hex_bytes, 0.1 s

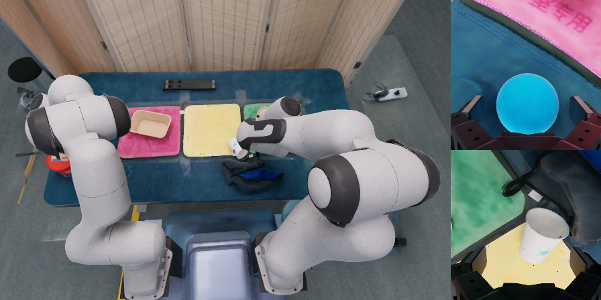R 115 951 543, -26 95 20, -56 2 -83, 85. L -560 1050 622, 26 95 18, 56 0 -83, 85. Camera 1081, 1 89 46, 100 -1 0

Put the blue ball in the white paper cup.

7F185583081E7F989E002800800800800800800010
